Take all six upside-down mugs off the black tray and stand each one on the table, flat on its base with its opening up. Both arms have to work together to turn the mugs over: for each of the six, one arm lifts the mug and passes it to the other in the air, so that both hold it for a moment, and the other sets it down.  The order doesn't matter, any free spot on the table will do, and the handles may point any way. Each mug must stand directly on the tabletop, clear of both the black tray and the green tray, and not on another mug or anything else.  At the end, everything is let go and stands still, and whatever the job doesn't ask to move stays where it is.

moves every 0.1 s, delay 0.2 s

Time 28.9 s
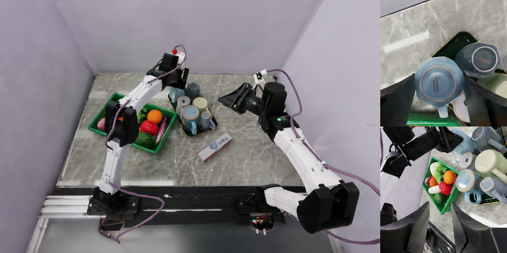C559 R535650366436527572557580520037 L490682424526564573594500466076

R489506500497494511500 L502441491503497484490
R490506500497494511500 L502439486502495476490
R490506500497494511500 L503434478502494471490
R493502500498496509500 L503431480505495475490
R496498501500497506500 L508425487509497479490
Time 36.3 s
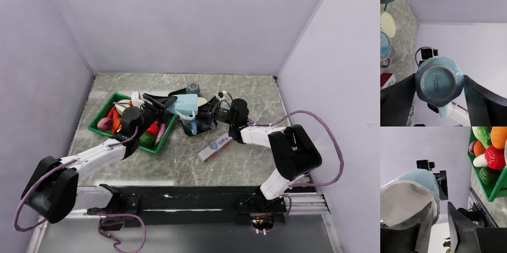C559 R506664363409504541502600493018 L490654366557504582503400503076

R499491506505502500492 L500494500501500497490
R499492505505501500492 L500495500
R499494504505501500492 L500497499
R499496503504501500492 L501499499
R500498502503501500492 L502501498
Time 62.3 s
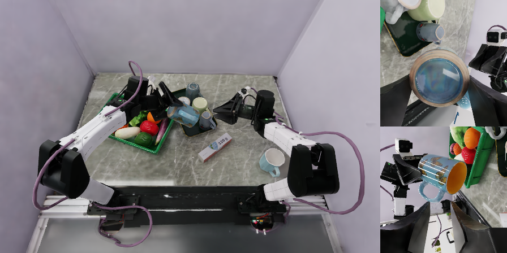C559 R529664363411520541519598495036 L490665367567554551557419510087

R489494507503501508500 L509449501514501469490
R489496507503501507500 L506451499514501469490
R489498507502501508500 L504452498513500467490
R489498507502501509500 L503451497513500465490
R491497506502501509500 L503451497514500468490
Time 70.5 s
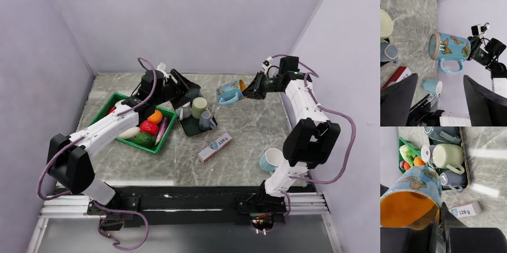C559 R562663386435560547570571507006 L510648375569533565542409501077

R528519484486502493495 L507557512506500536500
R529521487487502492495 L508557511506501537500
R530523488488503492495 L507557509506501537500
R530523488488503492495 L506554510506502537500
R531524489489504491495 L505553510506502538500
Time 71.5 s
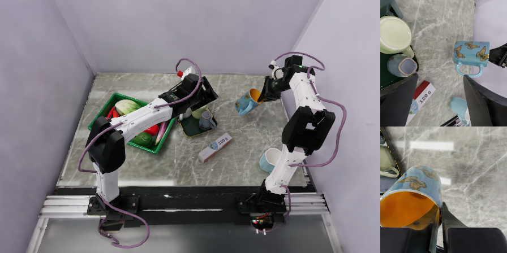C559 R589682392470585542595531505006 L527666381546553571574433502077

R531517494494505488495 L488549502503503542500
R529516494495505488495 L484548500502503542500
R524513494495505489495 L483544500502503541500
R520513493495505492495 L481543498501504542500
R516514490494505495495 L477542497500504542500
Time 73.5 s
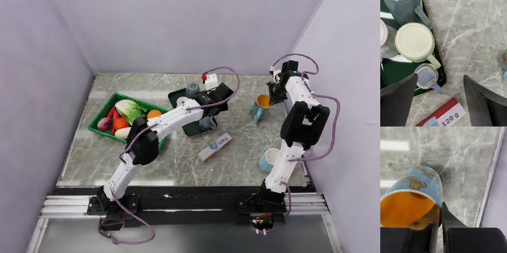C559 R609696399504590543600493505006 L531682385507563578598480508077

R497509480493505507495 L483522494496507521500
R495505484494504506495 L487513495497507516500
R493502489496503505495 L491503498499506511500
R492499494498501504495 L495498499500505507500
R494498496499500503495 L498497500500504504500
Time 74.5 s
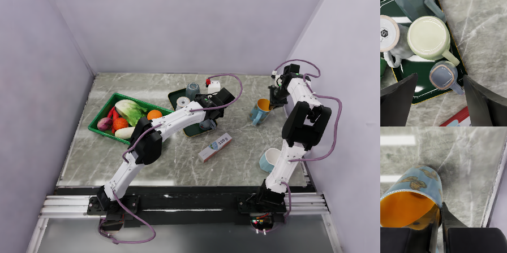C559 R608699394500593537600500500007 L526689383497566575600503501077

R500498499 L501497500
R501498499 L502497500
R501498499 L502496500
R501498499 L502495501
R500498500 L502495501
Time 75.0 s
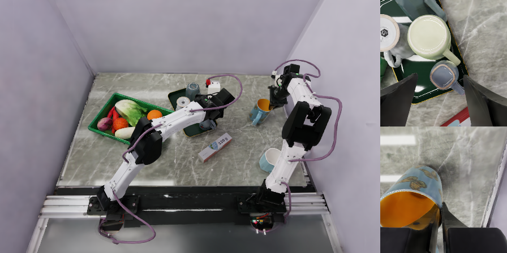C559 R608699394499593537600501500007 L525690383497566575600504501077

R501498500 L502495501
R501498501 L502495501
R502498501 L502495501
R501498502 L502495501
R501498502 L502496501
R501498502 L501495501
R502501502 L501496501
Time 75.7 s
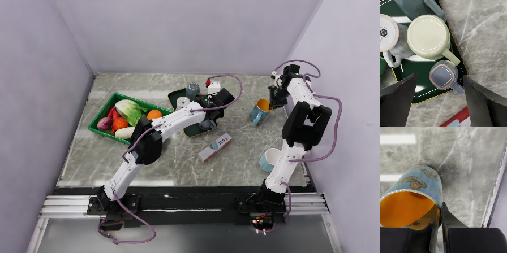C559 R608699393499593536600501500007 L526690383497566575600503500077

R502504502 L500496500
R501507502 L500497500
R501510502
R501513502
R502516502 L500502500
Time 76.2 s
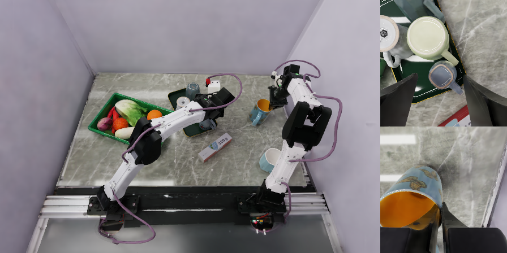C559 R608699393499593537600501500007 L526688383498566576600502501077

R502518503 L500502500
R501521503 L500503500
R501524503 L499502500
R500500500500500500495 L500502500
R500500500 L499502500
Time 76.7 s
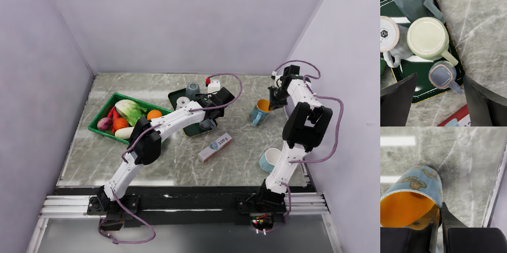C559 R608699393500592538600500500007 L526688383499565576600501501077

L500502500
L500502500
R500501500500500500525 L500505500
R500501500500500500525 L500508500
R500501501500500500522 L501516499
R502503501 L501524498499501501500
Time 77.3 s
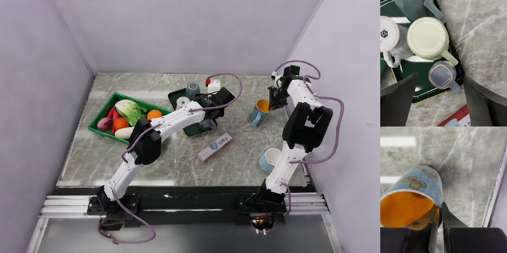C559 R607698393499592539600501501028 L526688383499565576600501501077

R502502501499500499506 L501532498
R502498501499500499506 L501534499
R502487501499500499505 L503531500
R502476503 L504528501
R503469504 L504520502
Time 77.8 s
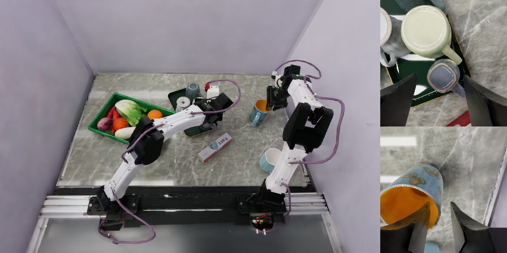C559 R607697392499592538600501501036 L525698382497567575600503501077

R502471502 L504516502
R502481498 L503513501
R501489496497501500500 L501512500
R499495495496500503500 L500512499
R497496497497500505500 L499513498
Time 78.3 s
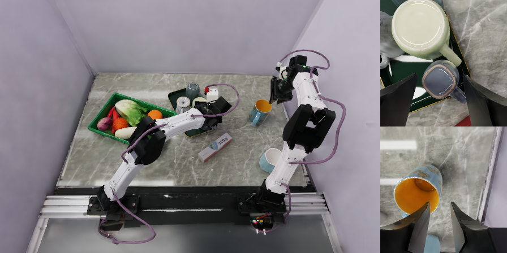C559 R608685394499591541600500501036 L526700383499565576600500501077

R492495498498500509500 L499513498
R488498498498500512500 L499512498
R483500495498501514500 L499511498498500502460
R480500494497502515500 L499509499498500502460
R474498493498502516500 L499509499499500502460
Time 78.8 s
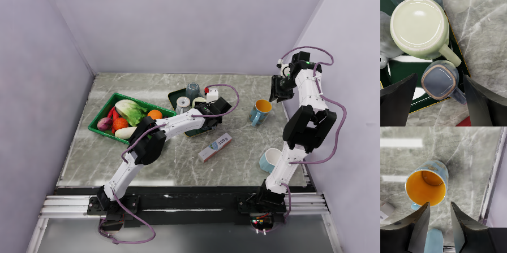C559 R605681392493591540600507502036 L526701383499565576600500501072

R470496492498502516500 L499509499499500502460
R467493491499502517500 L499509499499500502460
R465492488499502517500 L499508499499500502460
R463492488499501517500 L499504499
R461493488499500517500 L499501499
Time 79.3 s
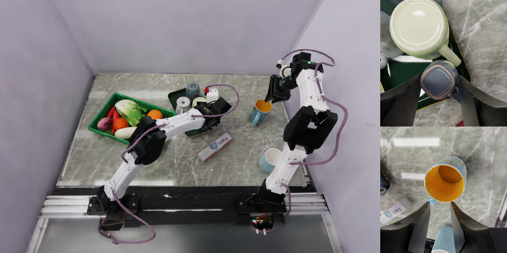C559 R598679390479589540597523500036 L526701383499565576600500501059

R459493490499500517500 L499494499
R459494490498500518500 L499487499
R460493492499501518500 L499478499
R461493493499501518500 L499469499
R462493494500501517500 L498459498500500497490
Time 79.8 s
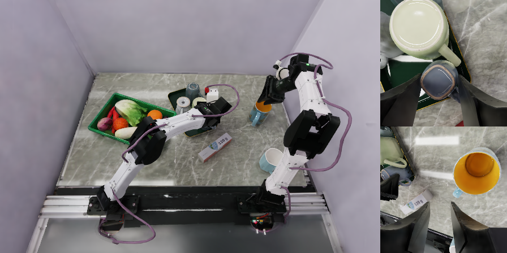C559 R585674385462584539591541499036 L526701383499566575600501501059

R462492495501500517500 L498450499501500492490
R462492495501500517500 L496443499502500482490
R462491495501500518500 L494432499504499474490
R462491495501500518500 L488422497505498466490
R471494499501500514500 L495426500506498469490
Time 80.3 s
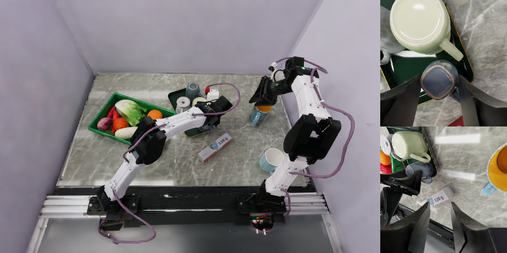C559 R574671381450577539583555498036 L525700380499570571600502499059

R471494499501500513500 L498425502508498466490
R470493499501500514500 L496428503509498465490
R466494495500500516500 L486432498507498462490
R463491494500500517500 L480425498507498460490
R472492498501500513500 L491424505510498465490
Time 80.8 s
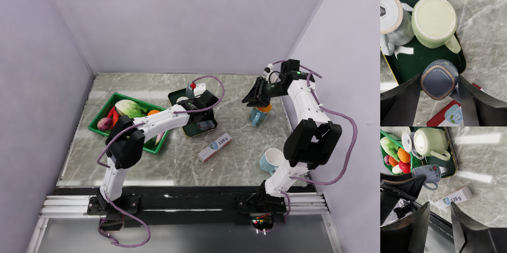C559 R564668378440569540575567497036 L519690376515570570597477501059

R472492499501500514500 L494420504511498464490
R471492499501500514500 L494423501511499463490
R467494496500499516500 L486427494509499461490
R464491495500499517500 L480423493509499459490
R473492498501499513500 L488425501510499466490
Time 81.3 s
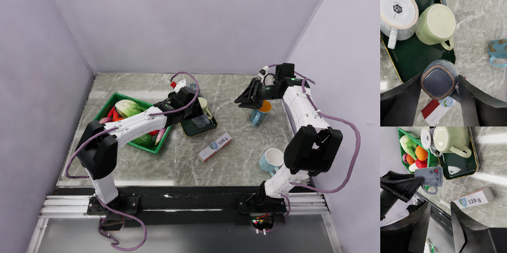C559 R555665375431560541564576497036 L510680373532564570586450506059

R473491499501500514500 L490422500511499465490
R472492499501500514500 L490426497511500464490
R467493496501499516500 L483432491510500461490
R465494495501499517500 L477435490510500460490
R465493496502499517500 L478433492512500458490
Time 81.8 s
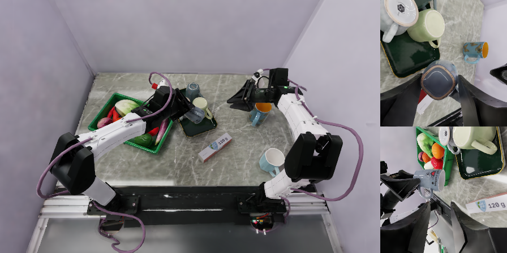C559 R545662372424550542553585496036 L502670370546552572568427510059

R466493497502500517500 L484436492513501457490
R465493497502500517500 L487440491514501457490
R465493497502500518500 L492441492514502458490
R466493497503500518500 L493440493515502459490
R468492497503500517500 L496437496516502465490
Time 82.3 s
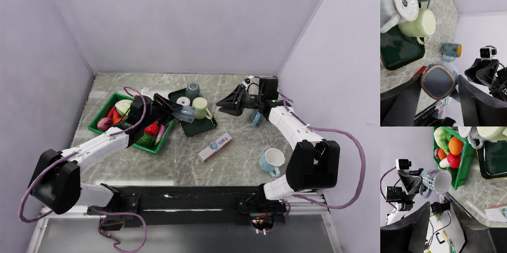C559 R532662368416535541536593495036 L491668366557534575534407516059

R471491498504500516500 L498435497517502471490
R477490500504500513500 L500437497517502478490
R481491502504501512500 L500444497516502483490
R484494503504502511500 L498453497514502487490
R485499502503502510500 L498458497512501490490
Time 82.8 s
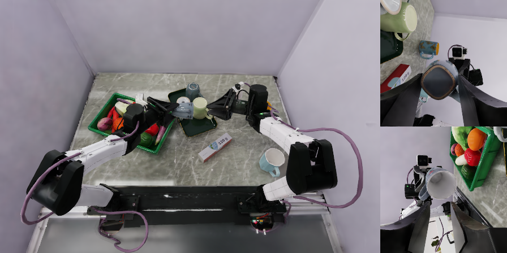C559 R523660365411522540521598495036 L491664366562518576511402514059

R488503503501502508500 L497461497511501491490
R489504504501502509500 L497462497511501492490
R489506505500502509500 L497464497511501493490
R489509504499502509500 L498468497510501494490
R490509504499502509500 L499477498508501496490
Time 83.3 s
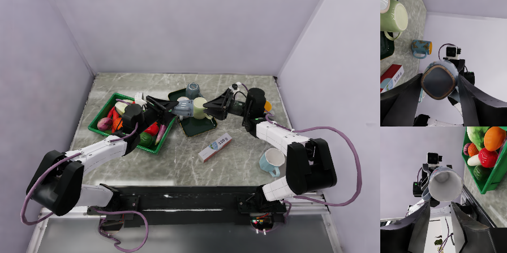C559 R519657363409510540511599499036 L491659366564512576506401511059

R492506504500503508500 L500488500504500498490
R495506505500503506500 L500497501
R496507505500503504500 L500501502
R497508506500502502500 L500502502
R497511506 L500502502
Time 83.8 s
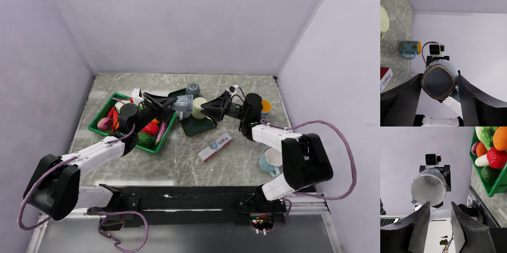C559 R516657363409503541502600498036 L490652365565502576501400502059

R497513505 L500502502
R497513505 L500501502
R498511504 L500501502
R499507503 L500501501
hold
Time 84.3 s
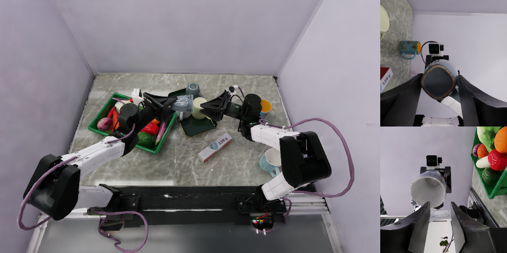C559 R516658364409502541501600498036 L490652365565502576501400502059

hold
hold
hold
hold
hold
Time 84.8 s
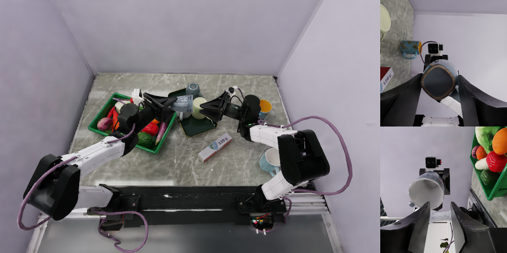C559 R516659365410502543501600498036 L490653365565503576501400503059

L501498501
L501497501
L500497501
hold
hold
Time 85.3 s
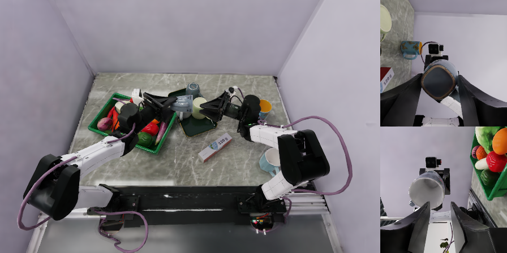C559 R516659365410502543501600498036 L490652366564503577501400503059

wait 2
R496501499
R493501500
R484502501
R477502503
R472501505
R470496507
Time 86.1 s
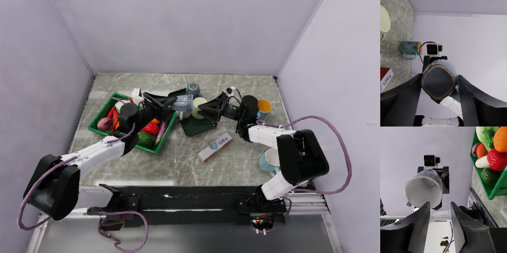C559 R513660363409502541501600497036 L490652366564503577501400503059

R477490510502503501500
R483489511503504502500
R491491510502504501500
R496491510502503501500
R498490508503502501465
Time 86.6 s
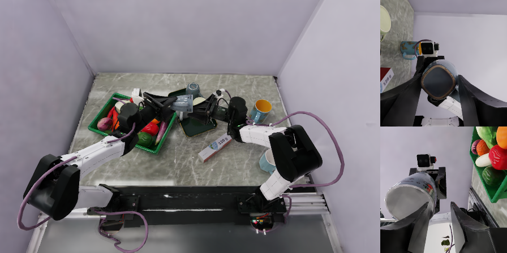C559 R503662362408504540502600495036 L490652366564503577501400503059

R499490507503502501465
R499492507503502501475
R500495505503501500494 L500496499501500498460
R500495505503501500495 L500496499501500498460
R500495505503501500495 L500496499501500498460
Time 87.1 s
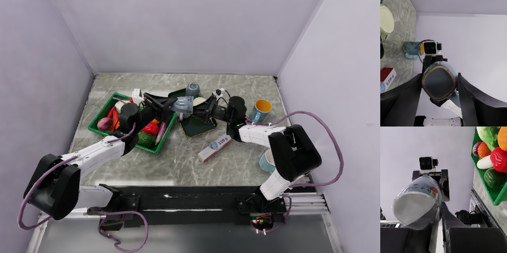C559 R502661363409503541501600495007 L490654366564505577503400503058

R500496504503501500495 L501497499
R500497503 L501498499
R500499503
R501500502
R502500502
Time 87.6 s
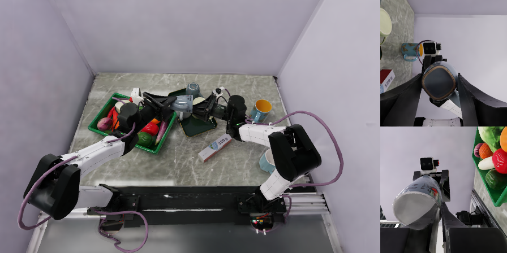C559 R502660364409502541501600496007 L490652366563503577502400502058

R504500502
R505500502 L500501499499501499531
R506500501 L500501499499501499531
R508500500 L498501499499501499529
R510498499 L496508499499501503500
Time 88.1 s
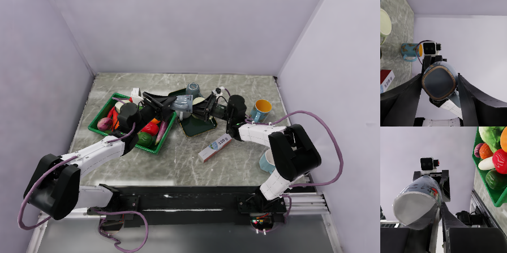C559 R502660364409502542501600497007 L490651366563501577500400502071

R519497498 L489510499499501505500
R528497498 L482510498499501505500
R537497496 L479511501499500506500
R540496489498497502495 L481514501499500506500
R540492483499495501495 L491520504498502509500
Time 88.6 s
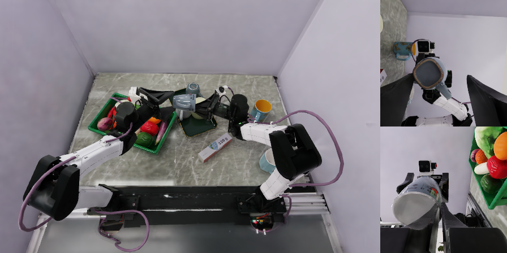C559 R507662367411503545503600499007 L487648367564498577495400501088

R540487478500494499495 L499524507497503511500
R542485476501493493495 L505525512500505517500
R545488475499493486495 L508525518502507523500
R534493476498492487495 L507526517502506523500
R533495478496492484495 L507529518502507526500
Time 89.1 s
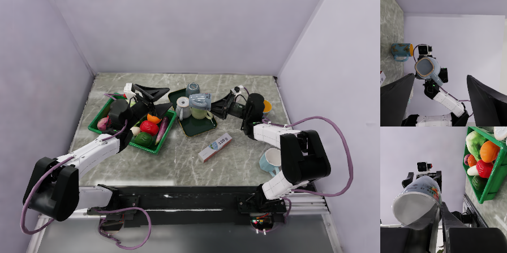C559 R523662368413508548508600499007 L485645369566496575496400498088

R534498478496492482495 L508534518502508529500
R530500478494492485495 L507536517500507527500
R535498475495493483495 L507537518501507528500
R536498472494492483495 L507539517501508530500
R529496472494492486495 L506538515500507527500
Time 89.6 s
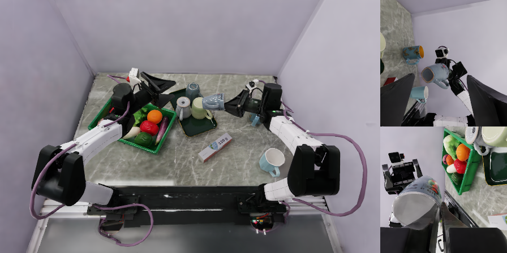C559 R539662368418530548534594499007 L489643376572502569515402487088

R534498473494494485495 L506540516501508529500
R535506473492495484495 L506545515501509530500
R529509475491496487495 L505544513501508528500
R531513478492497487495 L505549513501509528500
R531517477492496487495 L505554511501510528500
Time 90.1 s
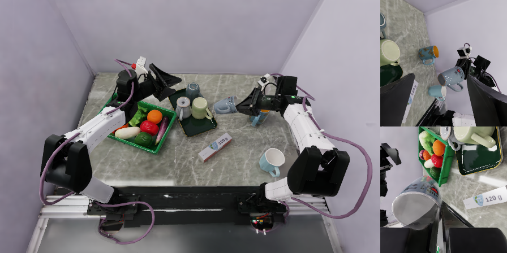C559 R552661365426549546555583501007 L492644383575511565533408478088

R529516479493497488495 L505553511501510527500
R531519482494498488495 L506556510501510527500
R529521482495498488495 L506558507501510527500
R529523483496498488495 L507557507502511527500
R531525485496499487495 L509557508502512528500
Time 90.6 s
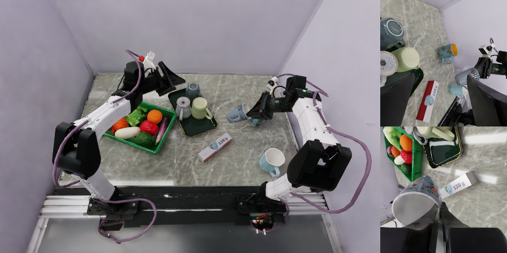C559 R566670362439567542574568499007 L494652391576523561550419469088

R532527486496500487495 L508557508502512528500
R530528485495500487495 L507555507502511528500
R530530483494500487495 L505555506503511529500
R531532483494501487495 L503555505503511529500
R530529485496501488495 L502553504502511529500
